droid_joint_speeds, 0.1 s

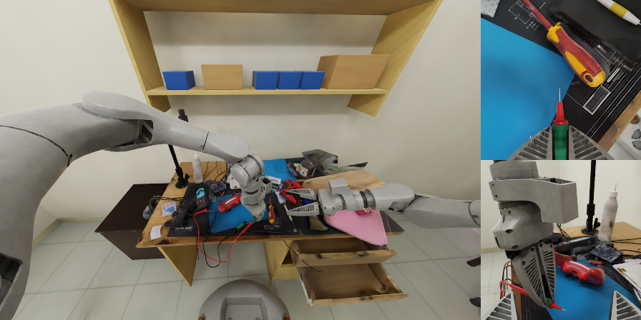R joints 56 -84 -157 -93 64 41 51, 418 -184 174, 21 92 -34, 97 -23 0, 93. L joints -46 21 115 -107 -138 40 45, 414 -53 67, 13 -16 -98, -75 -67 0, 12. Base. Camera 58 25 647, 82 -1 -58, 0 -100 0

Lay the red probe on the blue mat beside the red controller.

[0.00, 0.00, 0.00, 0.00, 0.00, 0.00, 0.00, 0.21, 0.06, -0.32, -0.07, 0.85, 0.39, 0.45, -0.61, 0.95, 0.000, 0.000, 0.00]
